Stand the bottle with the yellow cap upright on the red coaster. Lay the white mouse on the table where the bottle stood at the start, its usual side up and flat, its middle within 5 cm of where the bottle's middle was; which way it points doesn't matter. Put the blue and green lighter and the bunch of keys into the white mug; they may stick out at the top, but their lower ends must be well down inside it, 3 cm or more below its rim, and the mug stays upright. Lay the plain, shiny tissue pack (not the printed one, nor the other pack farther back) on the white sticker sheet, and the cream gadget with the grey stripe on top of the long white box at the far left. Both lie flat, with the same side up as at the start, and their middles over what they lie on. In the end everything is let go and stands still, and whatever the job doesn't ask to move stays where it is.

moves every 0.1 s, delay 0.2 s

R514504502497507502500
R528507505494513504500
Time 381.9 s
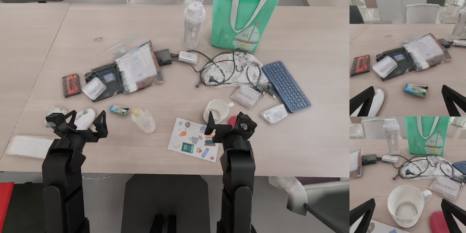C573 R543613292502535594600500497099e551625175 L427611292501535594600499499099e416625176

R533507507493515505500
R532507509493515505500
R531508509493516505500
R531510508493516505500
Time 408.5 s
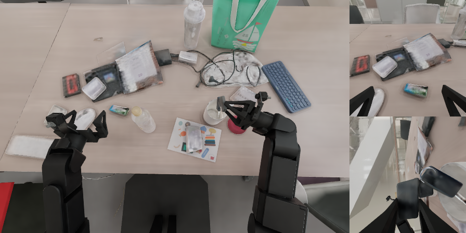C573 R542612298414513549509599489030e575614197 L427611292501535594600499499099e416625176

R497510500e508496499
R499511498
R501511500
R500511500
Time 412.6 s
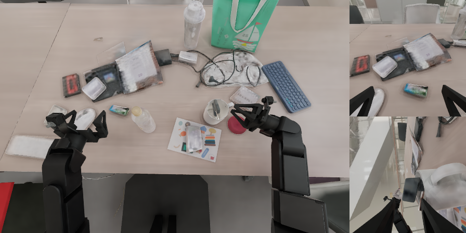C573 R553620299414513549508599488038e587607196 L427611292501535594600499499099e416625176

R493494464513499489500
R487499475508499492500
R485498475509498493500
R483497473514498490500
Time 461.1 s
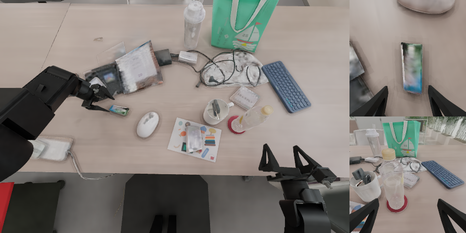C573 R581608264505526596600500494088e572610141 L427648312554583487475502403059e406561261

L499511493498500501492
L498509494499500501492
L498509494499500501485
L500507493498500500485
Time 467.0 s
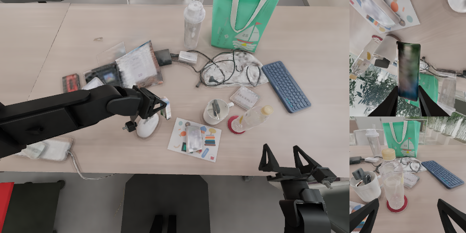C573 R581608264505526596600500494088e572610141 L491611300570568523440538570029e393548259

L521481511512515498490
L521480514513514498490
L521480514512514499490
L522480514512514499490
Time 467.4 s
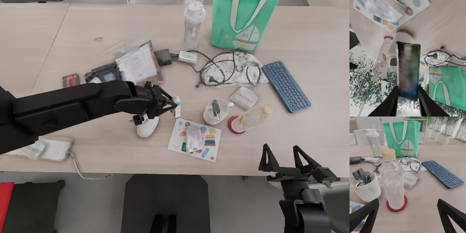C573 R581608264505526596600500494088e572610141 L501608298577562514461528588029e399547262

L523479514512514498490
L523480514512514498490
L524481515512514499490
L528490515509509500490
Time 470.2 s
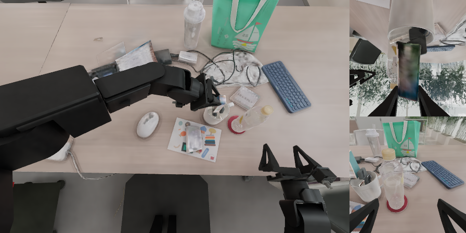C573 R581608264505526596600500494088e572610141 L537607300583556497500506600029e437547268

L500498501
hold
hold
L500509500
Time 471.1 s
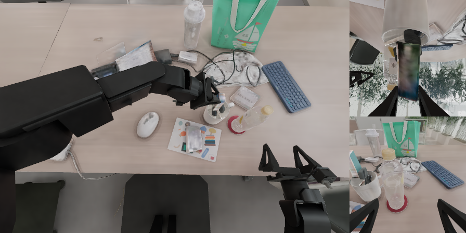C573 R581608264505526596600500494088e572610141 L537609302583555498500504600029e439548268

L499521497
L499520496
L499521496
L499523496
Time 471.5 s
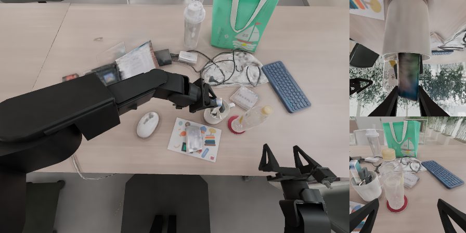C573 R581608264505526596600500494088e572610141 L537616302583555498499505600029e442553267

L499519495
L499515496
L499515497
L499518496
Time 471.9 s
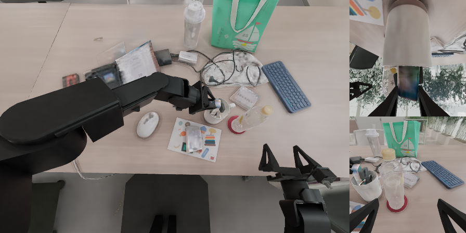C573 R581608264505526596600500494088e572610141 L537620302583555498499505600029e444555267

L498520495e502514496
L497520495
L498515497
L499508499
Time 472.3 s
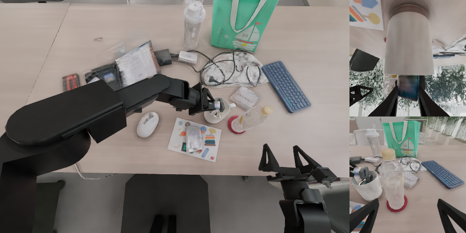C573 R581608264505526596600500494088e572610141 L537624301583556497500504600029e445556266

L499506499
L499506499
L499506499
L498506499
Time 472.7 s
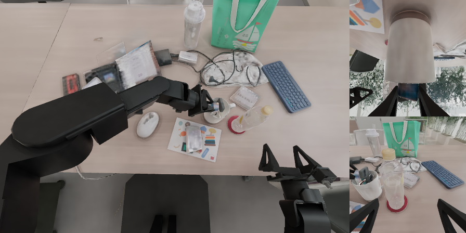C573 R581608264505526596600500494088e572610141 L537625301583556497500505600029e445558266

L499505498
L499504498
hold
hold
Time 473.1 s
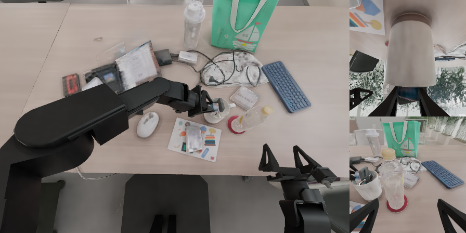C573 R581608264505526596600500494088e572610141 L537626301583556497500505600029e446558265

hold
L499501500500500500514
L499501500501500500509
L499500501500500500505
hold
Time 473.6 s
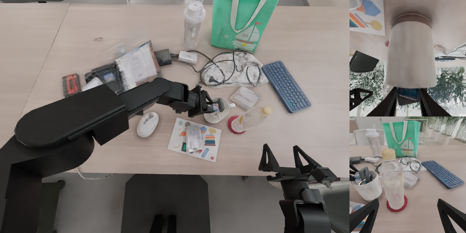C573 R581608264505526596600500494088e572610141 L537627301583556497500505600035e446559265

hold
hold
hold
hold
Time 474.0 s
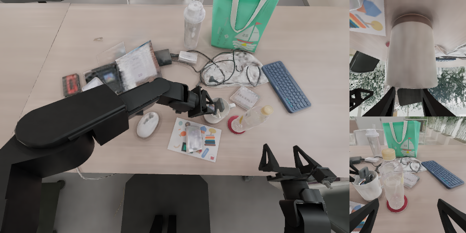C573 R581608264505526596600500494088e572610141 L537627301583556497500505600037e445558266

L494485501
L490469501
L483457499
L478454503502502498500
L475460500502502498500
L475464497
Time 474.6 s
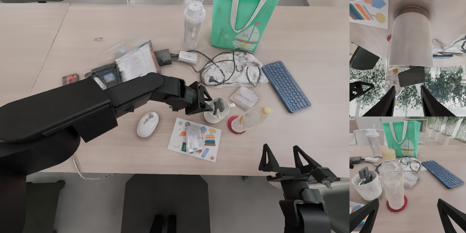C573 R581608264505526596600500494088e572610141 L533618301582557497499506600037e437554267

L485475495
L496485497
L503493495
L503493495
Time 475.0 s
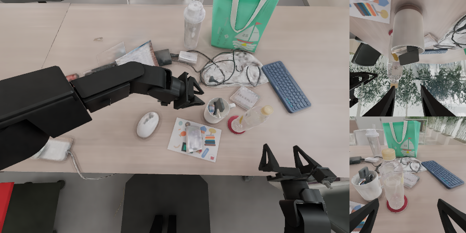C573 R581608264505526596600500494088e572610141 L524608302583556498499505600037e426548268

L503494495
L503493495
L502494497
L501495500
L500497501
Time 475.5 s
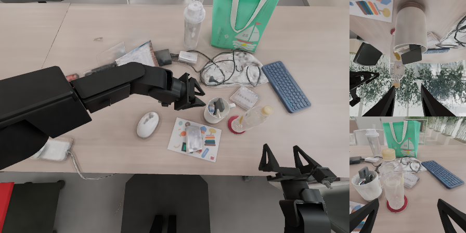C573 R581608264505526596600500494088e572610141 L525608301583556497501505600037e426548268

hold
hold
hold
hold
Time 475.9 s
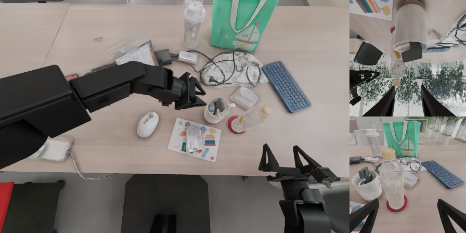C573 R581608264505526596600500494088e572610141 L525607301583556497501505600037e426548268

hold
hold
hold
hold
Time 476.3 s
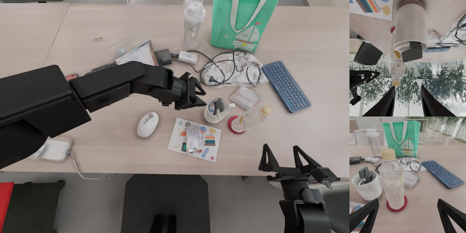C573 R581608264505526596600500494088e572610141 L525607301583556497501505600037e426547268

hold
hold
hold
hold
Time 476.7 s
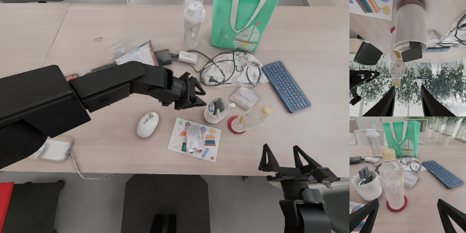C573 R581608264505526596600500494088e572610141 L525607301583556497501505600037e426547268

hold
hold
hold
hold
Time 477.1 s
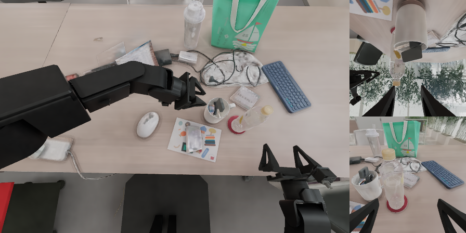C573 R581608264505526596600500494088e572610141 L525607301583556497501505600037e426547268

done
